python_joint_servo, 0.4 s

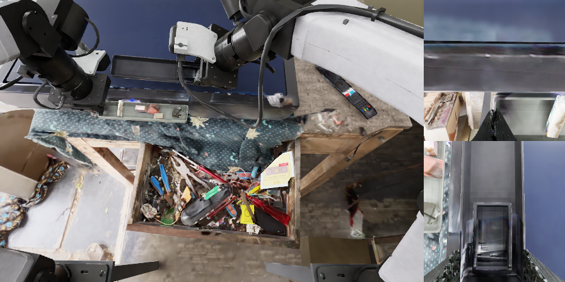R joints 35 115 103 -42 -17 -51, 398 31 170, 29 55 -78, 95 -7 31, 47. L joints -9 101 81 -62 0 -6, 349 257 104, 13 -1 -99, -5 -100 1, 2. Camera 53 2 552, 43 0 -90, 1 -100 0
right.servo_j([0.612, 2.003, 1.795, -0.737, -0.292, -0.896])
right.gripper.move(0.047)
left.servo_j([-0.154, 1.761, 1.407, -1.078, -0.006, -0.112])
left.gripper.move(0.002)

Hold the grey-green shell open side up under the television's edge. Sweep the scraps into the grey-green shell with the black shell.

right.servo_j([0.399, 2.265, 2.190, -1.123, -0.467, -1.083])
right.gripper.move(0.003)
left.servo_j([-0.154, 1.777, 1.569, -1.201, -0.008, -0.111])
left.gripper.move(0.000)
